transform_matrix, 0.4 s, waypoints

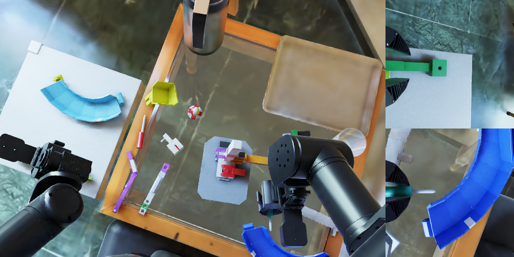R 234 -167 16, -26 -6 -96, -34 94 3, 14. L 166 403 58, -3 52 -85, 100 -1 -4, 34. Camera 172 16 1086, 18 6 -98, 31 -95 0
right matrix: -0.905 -0.340 -0.257 0.234 -0.337 0.940 -0.057 -0.167 0.261 0.035 -0.965 0.016; gripper: 0.014
left matrix: 0.026 0.999 -0.026 0.166 0.855 -0.009 0.518 0.403 0.518 -0.036 -0.855 0.058; gripper: 0.034

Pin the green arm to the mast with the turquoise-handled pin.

right matrix: -0.905 -0.343 -0.251 0.237 -0.336 0.939 -0.072 -0.175 0.260 0.019 -0.965 0.092; gripper: 0.000
left matrix: 0.027 0.999 -0.026 0.166 0.855 -0.010 0.518 0.404 0.517 -0.036 -0.855 0.058; gripper: 0.033
